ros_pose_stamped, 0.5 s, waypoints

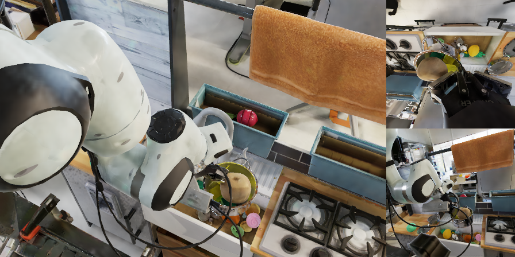R 606 -130 130, 38 -8 -92, -3 100 -10, 9. Camera 150 -336 921, 56 31 -77, 48 -88 0
pose: {position: {x: 0.6058, y: -0.1305, z: 0.1303}, orientation: {x: -0.022, y: 0.980, z: -0.044, w: 0.192}}
gripper: {position: 0.0085}

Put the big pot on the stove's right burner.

pose: {position: {x: 0.6504, y: -0.3196, z: 0.1255}, orientation: {x: 0.007, y: 0.980, z: -0.049, w: 0.192}}
gripper: {position: 0.0000}
